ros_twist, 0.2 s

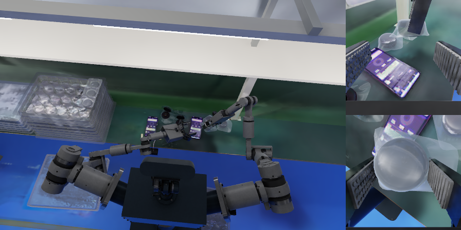R 457 -212 106, 2 39 -92, 46 -82 -34, 56. L 422 -109 125, 48 -79 -38, -86 -52 1, 72. Camera -178 -18 1249, 52 3 -85, 9 -100 2

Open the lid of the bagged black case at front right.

right_twist: {linear: {x: 0.001, y: -0.001, z: 0.002}, angular: {x: 0.00, y: 0.00, z: 0.00}}
right_gripper: {position: 0.044}
left_twist: {linear: {x: 0.031, y: -0.143, z: -0.104}, angular: {x: -0.04, y: -0.06, z: -0.03}}
left_gripper: {position: 0.074}
